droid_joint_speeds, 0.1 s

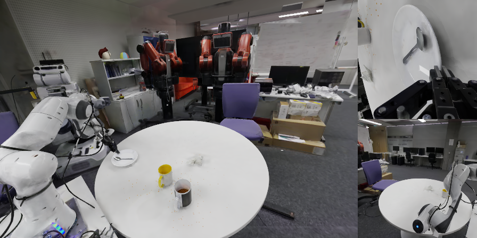R joints 38 56 19 -86 -49 89 71, 425 328 32, 12 -80 -59, -9 59 -81, 5. Camera 127 -690 696, 64 65 -41, 68 -73 -8

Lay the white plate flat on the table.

[0.01, 0.00, 0.00, -0.01, 0.00, 0.01, 0.01, 0.73]
